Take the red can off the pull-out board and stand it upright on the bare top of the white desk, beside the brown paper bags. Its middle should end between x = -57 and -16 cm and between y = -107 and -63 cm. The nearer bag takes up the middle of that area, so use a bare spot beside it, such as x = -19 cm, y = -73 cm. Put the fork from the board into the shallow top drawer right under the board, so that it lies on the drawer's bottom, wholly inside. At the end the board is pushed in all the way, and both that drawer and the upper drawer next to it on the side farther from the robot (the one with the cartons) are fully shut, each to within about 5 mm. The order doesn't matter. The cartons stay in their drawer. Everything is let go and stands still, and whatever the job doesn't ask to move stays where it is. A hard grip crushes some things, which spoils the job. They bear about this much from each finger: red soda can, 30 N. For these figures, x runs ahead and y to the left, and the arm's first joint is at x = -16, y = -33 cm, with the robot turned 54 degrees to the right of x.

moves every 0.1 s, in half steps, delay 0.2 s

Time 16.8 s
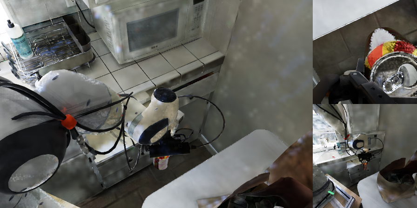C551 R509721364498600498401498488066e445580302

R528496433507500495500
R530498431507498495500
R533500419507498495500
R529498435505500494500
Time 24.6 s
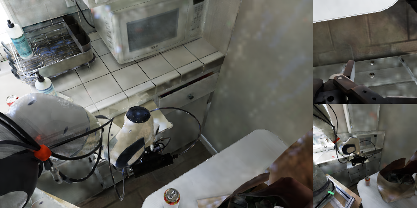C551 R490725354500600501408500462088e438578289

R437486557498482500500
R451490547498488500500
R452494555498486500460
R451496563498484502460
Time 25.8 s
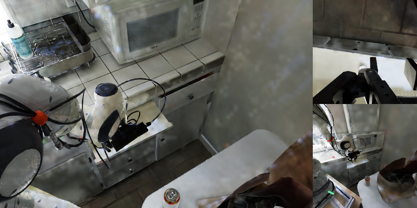C551 R465723377500600502422501438039e436578295

R466538593498476500500
R471536583498480502500
R473536578500482502500
R480536570500484502500
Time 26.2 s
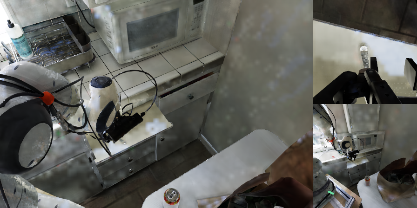C551 R460725385501600500429501430038e436579303

R481532564500484502500
R481530560500486502500
R484528555500488502500
R485526549502492502500
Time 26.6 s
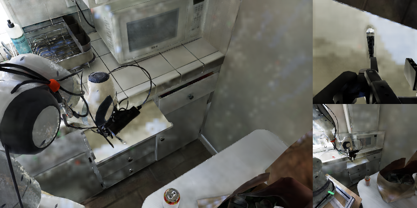C551 R457728392501600500434500425038e436581311

R487524545502492502500
R487524541502492502500
R487522541502492502500
R487522541502494502500
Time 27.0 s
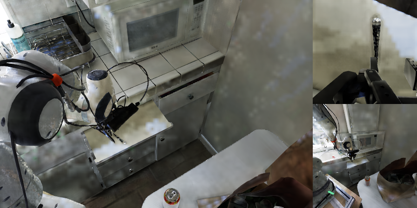C551 R455729396501600500438500422038e436582314

R490522537
R492520531
R493520527
R495518524
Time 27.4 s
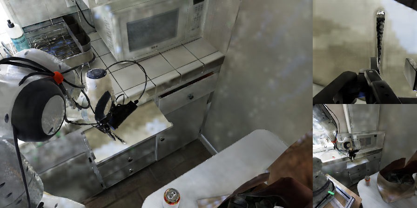C551 R454729398501600500439501420038e436583316

R495518524
R495516524
R496516520
R498512514
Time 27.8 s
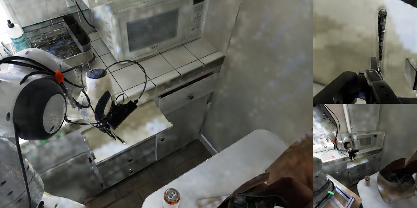C551 R453730399501600500440501420038e436583318

R501508508
R504502502
R504498498
R504496496
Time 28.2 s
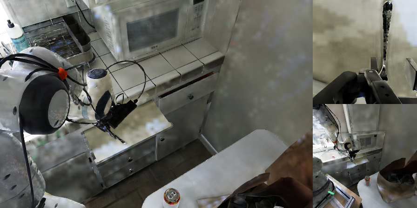C551 R452732402500600500440500420038e437585321

R502494496
R500494496
R498494498
R498494498
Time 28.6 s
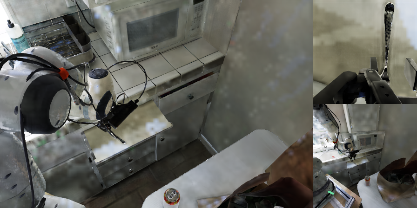C551 R453732402500600500440500420038e437585321

R498494496
R498494496
R500496496
R498496496
R499498494
R499500494
R499500494
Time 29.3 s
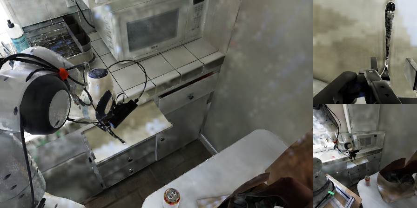C551 R453732402500600501440501420038e437585321

R499500494
R498500496
hold
hold
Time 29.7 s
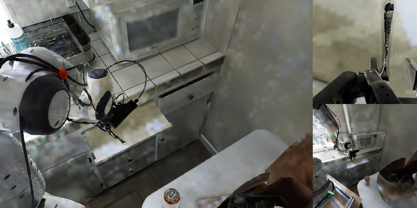C551 R453732402500600501440501420038e437584320

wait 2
R500506500
R500512502
R500516502
R498522504
R497526506
R499530508
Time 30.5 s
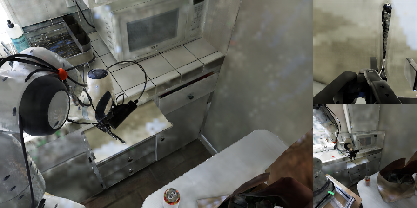C551 R453732401500600500440500420038e437584320

R499534510
R499536512500502500500
R499536512
R500536514
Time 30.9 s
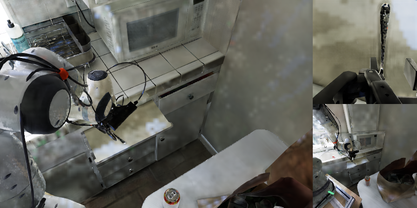C551 R452734400500600500440500420038e437585321

R500536516
R500536516
R500536518
R500536518
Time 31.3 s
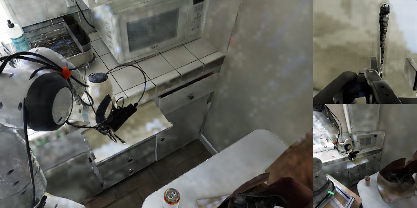C551 R452737400500600500440499420038e437586323

R500534518
R500536518
R502536520
R502534520
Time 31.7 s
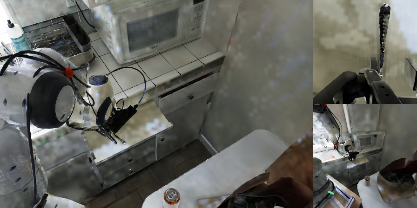C551 R452739400500600499441499420038e437587326

R502534520
R502534520
R502536520
R502538520
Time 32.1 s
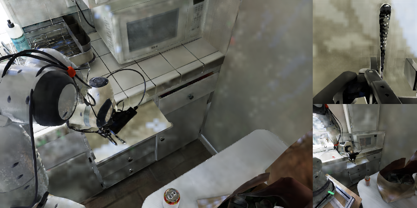C551 R452742400500600499441499420038e438588328

R502538520
R502540520
R502540520
R502540520
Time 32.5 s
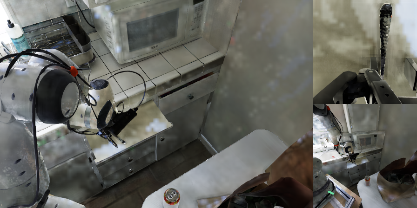C551 R452744400500600499441499419038e438589330

R504538521
R504538521
R504538521
R504538519
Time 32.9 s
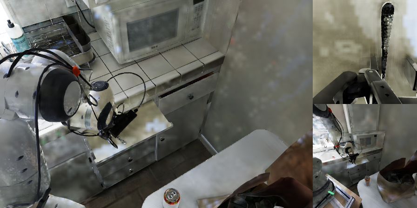C551 R452746400500600500441500419038e438590331

R500500500500500500500
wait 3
R500498500
R500496500
R502496500500500500462
R502498498500500500462
R500498498500500500465
